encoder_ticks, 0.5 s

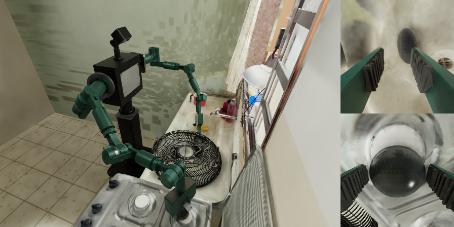R joints -41 49 97 -43 21 97 10, 612 -603 129, 7 -3 -100, -46 -89 -1, 79. L joints -1 80 83 -58 114 31 -149, 548 153 -24, 23 -59 -77, -29 72 -63, 35. Camera 702 -1007 962, -28 78 -56, 94 34 0
1583,2606,3147,1558,2282,3148,2160,79,2036,2964,2994,1389,3342,2405,354,35

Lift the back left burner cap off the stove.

1583,2606,3147,1558,2281,3148,2160,67,1922,2908,2998,1232,3320,2386,424,36
